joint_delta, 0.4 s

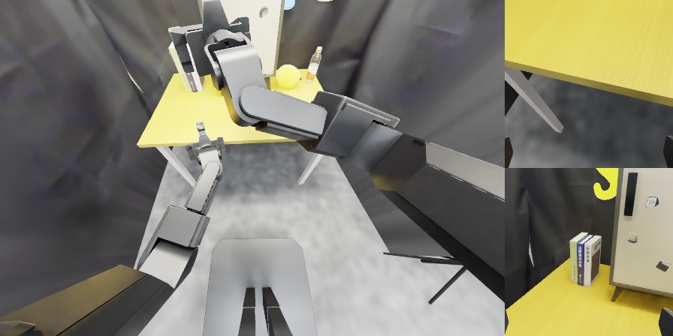R joints -62 2 72 -102 -26 -59 44, 622 118 487, 91 41 -1, 41 -91 0, 100. L joints 14 -5 -19 84 -3 38 -44, 629 229 122, 77 35 -54, 36 -93 -10, 99. Torso joints 40. Base. Camera 220 26 601, 51 0 -86, -2 -100 -1

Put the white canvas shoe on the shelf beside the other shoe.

R500500500500500500500499 L544521397486485695457499 B500500500
